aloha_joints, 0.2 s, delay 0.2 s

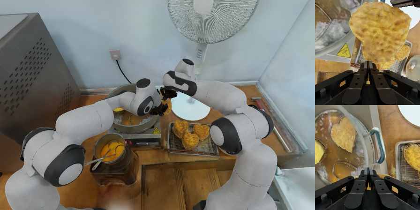R joints -3 23 20 -97 16 126 -24, 658 -135 398, 6 38 -92, -24 -89 -38, 2. L joints -32 20 -9 -102 -5 136 -93, 525 -99 394, 12 -26 -96, 18 -94 28, 1. Camera -58 -64 1201, 63 -2 -77, -6 -100 -3
[-0.552, 0.344, -0.162, -1.777, -0.092, 2.375, -1.630, 0.02, -0.051, 0.399, 0.347, -1.685, 0.281, 2.205, -0.422, 0.02]

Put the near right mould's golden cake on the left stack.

[-0.785, 0.669, -0.048, -1.314, 0.070, 2.306, -2.091, 0.01, -0.192, 0.462, 0.353, -1.593, 0.291, 1.988, -0.761, 0.00]
